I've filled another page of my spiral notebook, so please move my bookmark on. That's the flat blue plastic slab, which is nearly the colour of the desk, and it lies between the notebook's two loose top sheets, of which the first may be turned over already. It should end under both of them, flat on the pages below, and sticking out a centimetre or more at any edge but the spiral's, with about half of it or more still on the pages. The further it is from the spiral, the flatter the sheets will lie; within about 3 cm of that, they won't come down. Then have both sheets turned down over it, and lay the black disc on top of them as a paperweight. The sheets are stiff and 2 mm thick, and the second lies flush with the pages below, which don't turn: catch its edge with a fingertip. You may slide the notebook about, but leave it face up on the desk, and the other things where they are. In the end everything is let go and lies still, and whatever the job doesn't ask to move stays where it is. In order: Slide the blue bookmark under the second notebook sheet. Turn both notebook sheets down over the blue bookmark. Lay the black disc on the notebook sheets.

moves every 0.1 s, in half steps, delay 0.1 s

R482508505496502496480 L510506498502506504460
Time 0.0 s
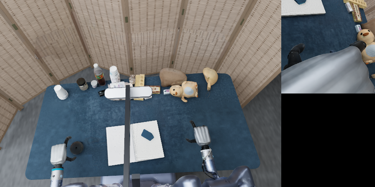C560 R575778342455570555522449583098e606719263 L394777317532581549474458587105e375710246

R463516510492504492480 L522512495502510508460
R441524517486504491492 L538520492503516514460
R431528523485506489500 L548524492505522516478
R423528522485508489500 L559530491505528520491
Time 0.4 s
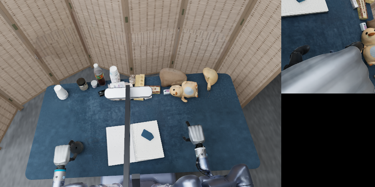C560 R565783345465579551521454586079e604722267 L400781315529583547488454588039e376715246

R423530522483508489500 L565532489505530522500
R423530522482508491500 L569532487505530522500
R423530522482508491500 L567534487505530522500
R423530520484508491500 L567534487505532522500
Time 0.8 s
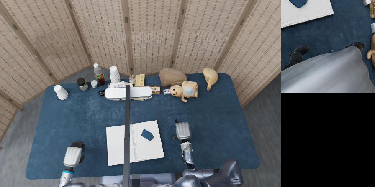C560 R551789349477588542521462590079e597730275 L413788313523586545515451586039e377721249

R423530522484508491500 L567536487505532524500
R423530522485508489500 L569534487505530524500
R425530522485508489500 L569536485505530522500
R435526517486506491500 L567536485505532522500
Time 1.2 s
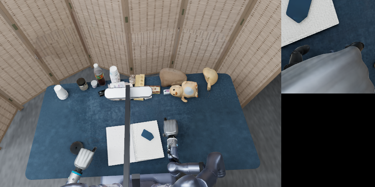C560 R536795354489594533522470593079e584740284 L426795310517588544541453578039e380727252

R447522513488506491500 L567536485505532524500
R472512509492504496500 L565534487505530522500
R488504503 L563532487503528520500
L551526488503522518500
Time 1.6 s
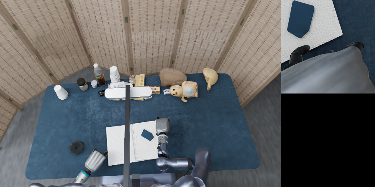C560 R529798356492596528523474594079e575744289 L438802308511589544564460565039e381730257

L543522490501518514500
Re497492512 L522512493500510506500
Re497492512 L508504498
L502500500
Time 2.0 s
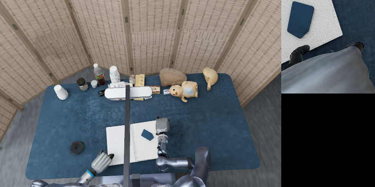C560 R529798356492596528523474594079e575743290 L443805307509589544571463560039e382731259

hold
hold
R496500498496502496500
R490502498492504492500
R476502499489506489500
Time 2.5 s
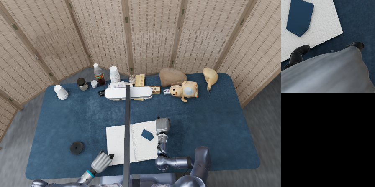C560 R529798356497597526524476594079e572743291 L444805307509589544571463560039e382731260

R470504497485508487500
R464506496483510485500
R464506496481510485500e422486546
R462506494479510485500e418476548
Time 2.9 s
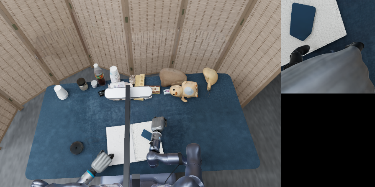C560 R525799355508598516527483595079e562744296 L444805307509589544571463560039e382731260

R464504496479508481500
R462506494479508481500
R462506494481510483500
R460508490483510485500e411466520
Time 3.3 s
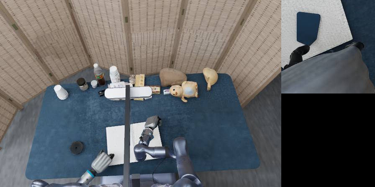C560 R519800355523597500531493595079e545740302 L444805307509589544571463560039e382731260

R459510484483508485500e407458515
R455510478487504487500
R451512472492502494500
R459514470
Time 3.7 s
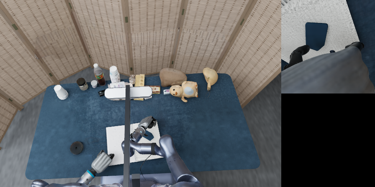C560 R510803351532594488536499593079e528734304 L444805307509589544571463560039e382731260

R471510477
R487504487
R494502496
hold
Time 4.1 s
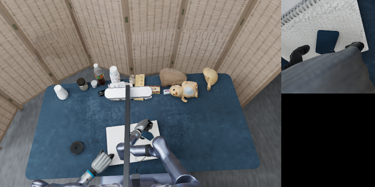C560 R507804349532594488536500593079e523733303 L444805307509589544571463560039e382731260

hold
R498506500500500500486
R498512500500500500486
R498512500500500500495
R498512500
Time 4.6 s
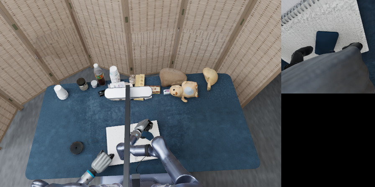C560 R507805349532594488536500593065e522732303 L444805307509589544571463560039e382731260

R498514498
R498510498
R498510498
R498512500e488488501
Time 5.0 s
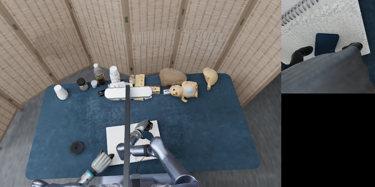C560 R507808349532594488536500593065e520731302 L444805307509589544571463560039e382731260

R498512498e488488501
R498508502
R500506502
R498508500
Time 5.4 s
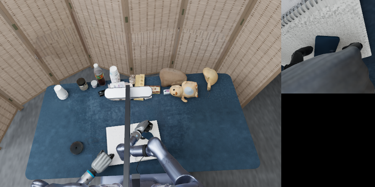C560 R507810349532594488536500593065e519730302 L444805307509589544571463560039e382731260

R498508498
R498506498
R498506498e488486501
R498506498e488486501
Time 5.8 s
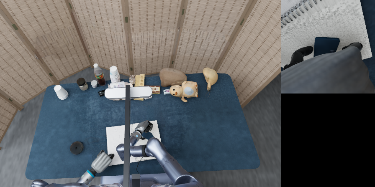C560 R507811349532594488536500593065e518730302 L444805307509589544571463560039e382731260

R498504500
R500500500
hold
hold
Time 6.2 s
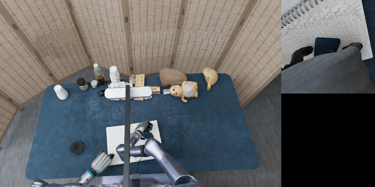C560 R507811349532594488536500593065e517729302 L444805307509589544571463560039e382731260

hold
R500502500500500500470
R500504500500500500470
R500502500500500500488
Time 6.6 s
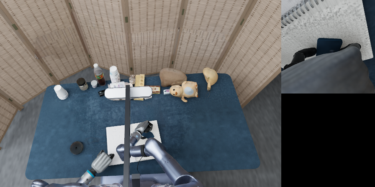C560 R507811349532594488536500593050e517728302 L444805307509589544571463560039e382731260

R500504498500500500488
R500504498500500500488e488492497
R498502498e490492498
R498504498
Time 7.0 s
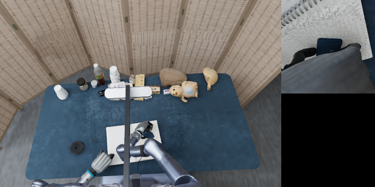C560 R507811349532594489536499593050e516728302 L444805307509589544571463560039e382731260

hold
hold
hold
hold
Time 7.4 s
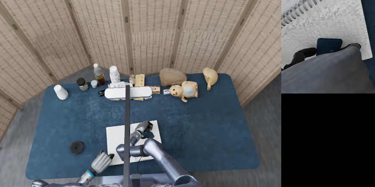C560 R507811349533594488536499593050e517727303 L444805307509589544571463560039e383732260

hold
R502488500 L498514500
R506474504 L494528502
R517470513500490500490 L496534504
R527474517502480498490 L502532506
R539482518502470498490 L512518505
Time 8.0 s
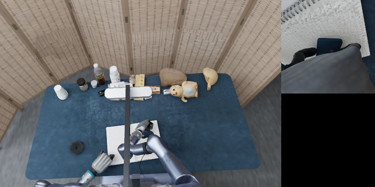C560 R509808350533594489529501596050e522723307 L444811307509589544572463559039e385736259

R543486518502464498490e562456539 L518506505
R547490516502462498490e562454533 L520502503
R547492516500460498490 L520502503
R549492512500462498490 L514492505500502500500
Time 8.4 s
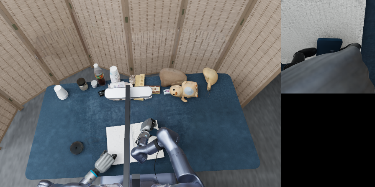C560 R516806352533594499502500600050e535716314 L448812308509589544571463560039e386737260

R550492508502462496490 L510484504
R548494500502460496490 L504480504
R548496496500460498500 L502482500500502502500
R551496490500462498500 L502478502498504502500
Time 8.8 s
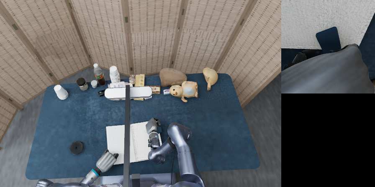C560 R523805352532594508477499597032e547711316 L450808308510589544572463559039e386736261

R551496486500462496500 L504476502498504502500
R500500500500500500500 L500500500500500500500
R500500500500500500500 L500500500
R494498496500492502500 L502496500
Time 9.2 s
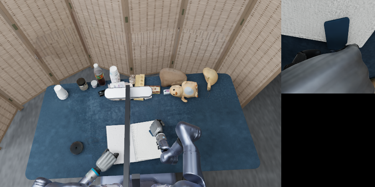C560 R527805351530594513463499593032e555708316 L451806309511589544573463558039e384733262

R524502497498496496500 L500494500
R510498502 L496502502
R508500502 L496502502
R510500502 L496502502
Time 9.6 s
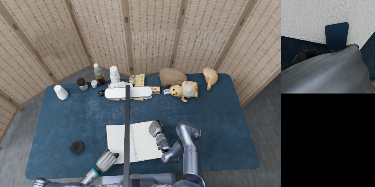C560 R527805350529595514460499592032e556708316 L451805308511589544573463558039e384733262

R510500502
R508500502
hold
hold
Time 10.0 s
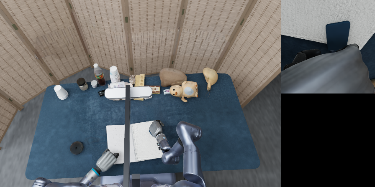C560 R528805350530594514460499592032e555707316 L451805309511589544573463558039e384733262

hold
hold
R494500504502498498531
R490500506502498496531
R488502503500498498517
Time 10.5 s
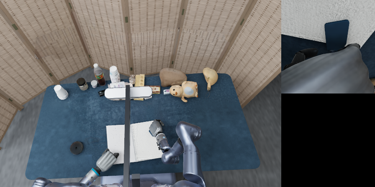C560 R528805351531594515460499591056e555707316 L451805309511589544573463558039e384733262

R486502503500496498505
R484504503
R484504501500496498500
R484504501500496496500
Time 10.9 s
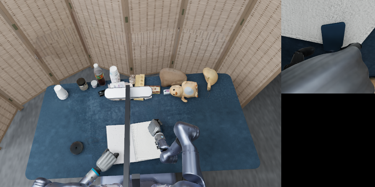C560 R526805352532593516458499591058e553708316 L451805309511589544573463558039e384733262

R484504503
R486504501
R488504499498498498500
R488506499498496498500
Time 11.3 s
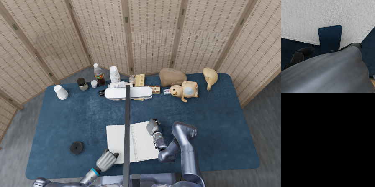C560 R524805353534593517457500590058e550708317 L451805309511589544573463558039e384733262

R490512500
R494516498
R496512496
R498512494
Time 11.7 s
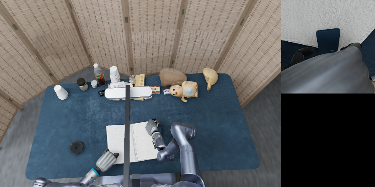C560 R522807354535592517456500590058e549709316 L451805309511589544573463558039e384733262

R498514496
R498516496
R498514496
R498512496
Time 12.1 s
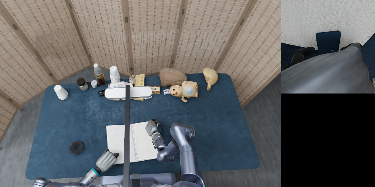C560 R522809354534592517456500590058e549710316 L451805309511589544573463558039e384733262

R498510496
R498508496
R498508496
R498510496
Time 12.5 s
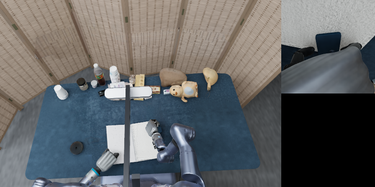C560 R523810354535592517456500590058e549712316 L451805309511589544573463558039e384733262

R498510496
R498510494
R498508494
R498508496
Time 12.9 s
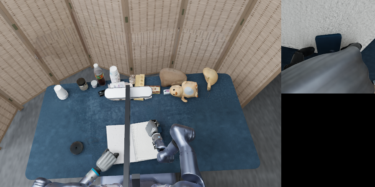C560 R523811354535592517456500590058e549713316 L451805309511589544573463558039e384733262

R498508498
R498508496
R500500500
R500500500500500500500
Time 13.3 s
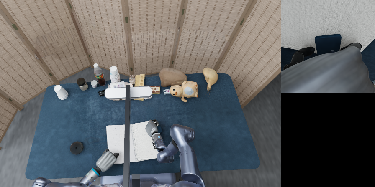C560 R523811354534592517456500590058e549713316 L451805309511589544573463558039e384733262

R500500498
hold
R498502496
R498502496
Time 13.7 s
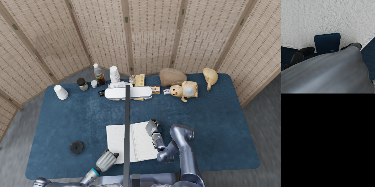C560 R523811354534592517456500590058e549713316 L451805309511589544573463558039e384733262

R498502496
R498502496
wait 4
R498498498
R494496496498500502500
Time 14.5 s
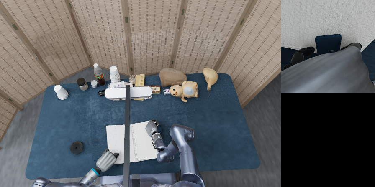C560 R522811354535592517456500590058e549713316 L451805309511589544573463558039e384733262

R490496494
R490496494
R494500498
R496502500
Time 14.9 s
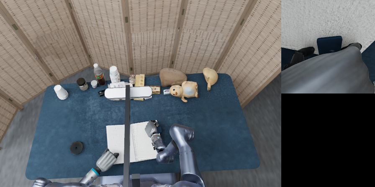C560 R521811352534593516456500590058e549713316 L451805309511589544573463558039e384733262

hold
hold
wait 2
R500502500500500500473
R500504500500500500473
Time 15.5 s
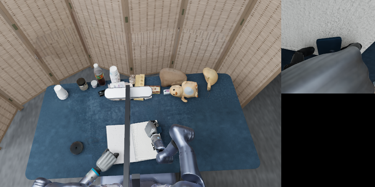C560 R521811353534593516456500590054e548713316 L451805309511589544573463558039e384733262

R500504500500500500487
R500504500500498500490
R500504498500498500490
R502504496500500500490
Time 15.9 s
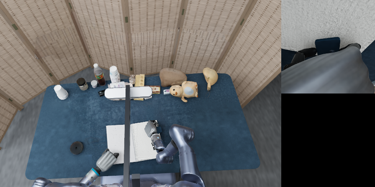C560 R521811353534593517455500589049e548713316 L451805309511589544573463558039e384733262

R502504496
R502504496
R502504496
R500504496
R500504496
R502504496
R502490496
R502476496
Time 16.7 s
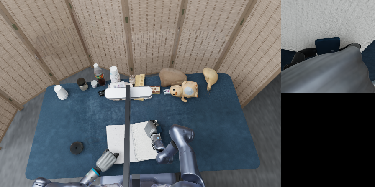C560 R521811352534593517455500590049e549712316 L451805309511589544573463558039e384733262

R506462494500494500490 L506488500500506502500
R512454493502486500490 L512476503498508502500
R523468481502476500490 L518462503498512502500
R531484474502470500490 L522454505498514504500
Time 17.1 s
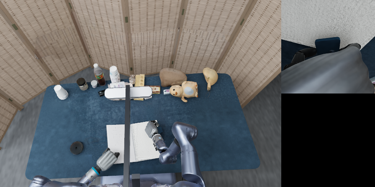C560 R522804350531593520447500585049e553707316 L453801309512590542576464554039e382727266

R540496464500466498490 L531440512496516508500
R538498462500464498490 L539434514494518510500
R538500462500462500490 L551430525489518511500
R538500462502462500490 L559432531485516515500
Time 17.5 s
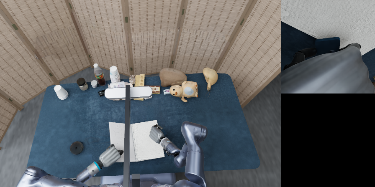C560 R528804343526593526429500571049e562704315 L460789311511592538583470547039e380716274

R542498462502462498490 L572436536483514517500
R538498460502462498490 L578448534481514517500
R538496464502462498490 L587460532479514517500
R538498462500462500490 L589468532477516519500
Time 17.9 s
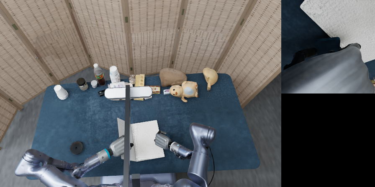C560 R535805334518593532413500549049e570703312 L475777319503596527590486540039e386700289

R538496462502462500490 L591484528475514521500
R538498460502462500490 L587498532479512523500
R536498460502462500490 L589520528485506521500
R536498460502460500490 L595534525491504520500
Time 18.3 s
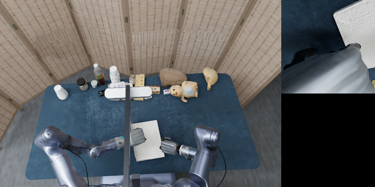C560 R544805325508593537402500521049e575704310 L495775328489599513594507533039e413684308

R534498458500462500490 L589554518493502518500
R534498456498462500490 L583560522493500518500
R530500459498466502490 L571574520493500518500
R526502463500468502490e519516487 L567580519493502516500
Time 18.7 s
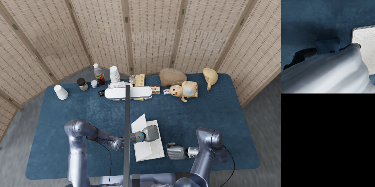C560 R550804319500593538400501498049e577706309 L510785333478597509593518533039e438684314

R520512469500474502490 L549588512493500516500
R515520477500482500490 L542586510493500516500
R505522486498490500490 L530576507493502516500
R500522492 L522566509493502516500
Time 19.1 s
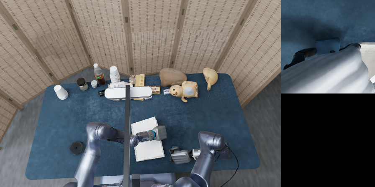C560 R554807314494593537402501482049e580711306 L521801338468595506590529532039e457694313

R498512498 L520552505495500512500
R500504498 L522540503498500508500
L520526499
L516518499
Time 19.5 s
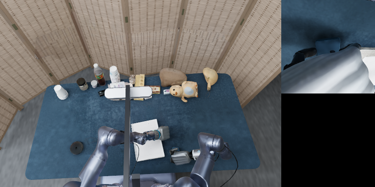C560 R554810313494593537402501480049e580713306 L526810340462592504588535532039e467701309

R496498498 L512514497
R496498498 L508512496
L504506496
L500504498
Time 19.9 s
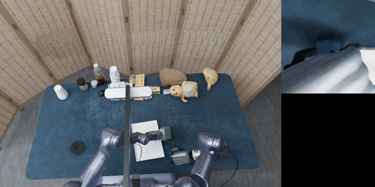C560 R554810313493593536402501481049e580713306 L528812340461592503588536531039e469704308

hold
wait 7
L500502498
L502506496
L502508498
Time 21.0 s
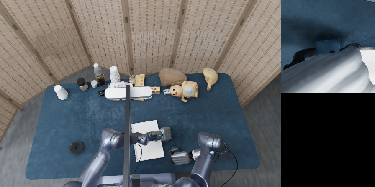C560 R554810313493593536402500481049e580713306 L528813340461592503588536531039e470704308

L502506500
L500500500
L500500500
L500498500
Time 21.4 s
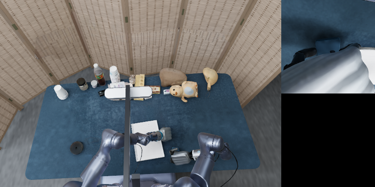C560 R554810313493593536402500481049e580713306 L528813340461592503588536531038e470705308

hold
R494500500 L492500500
R488500499 L486500499
R484502499 L482498499
R482504497 L482498497
